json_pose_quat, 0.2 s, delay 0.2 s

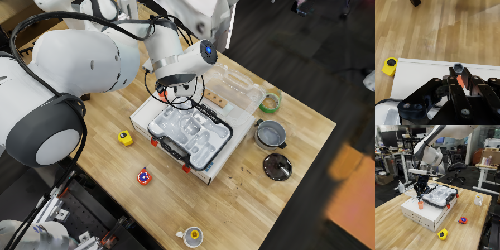R 655 91 223, -7 57 -82, 99 11 -1, 18. Camera 269 -351 1001, 36 28 -89, 62 -78 1
{"arm": {"position": [0.655, 0.091, 0.223], "rotation": [0.226, -0.636, -0.711, -0.195], "gripper": 0.018}}

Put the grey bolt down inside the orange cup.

{"arm": {"position": [0.657, 0.085, 0.201], "rotation": [0.222, -0.637, -0.711, -0.196], "gripper": 0.000}}
